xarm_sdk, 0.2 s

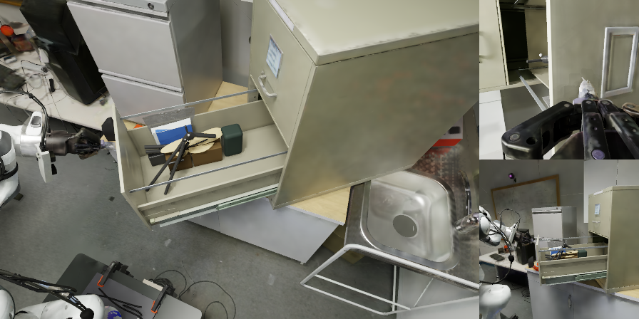R 473 106 397, 57 -71 -41, -24 33 -91, 0. Camera 149 -455 1115, 52 21 -83, 40 -92 2
arm.set_servo_cartesian([473.3, 106.1, 397.2, -114.2, 1.3, -141.5])
arm.set_gripper_position(4)

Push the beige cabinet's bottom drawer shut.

arm.set_servo_cartesian([495.0, 91.1, 391.2, -114.4, -0.3, -139.0])
arm.set_gripper_position(3)
